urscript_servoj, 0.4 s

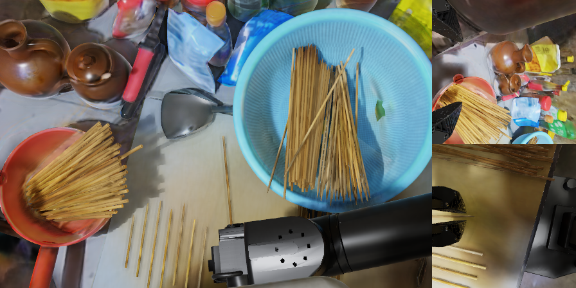R joints -72 -21 118 -117 36 6 71, 206 3 17, 1 0 -100, -20 98 0, 11. L joints 33 7 60 -139 0 45 -76, 265 451 210, 74 -29 -60, -36 -93 1, 92. Camera 152 30 1093, 24 3 -97, 12 -99 0
servoj([-1.2602, -0.3734, 2.0591, -2.0434, 0.6215, 0.0978, 1.2398]) # right
rq_move(225) # right
servoj([0.5796, 0.1307, 1.0447, -2.4255, -0.0012, 0.7808, -1.3227]) # left
rq_move(0) # left

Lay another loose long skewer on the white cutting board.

servoj([-1.2864, -0.3858, 2.0316, -2.0692, 0.5856, 0.0955, 1.2705]) # right
rq_move(214) # right
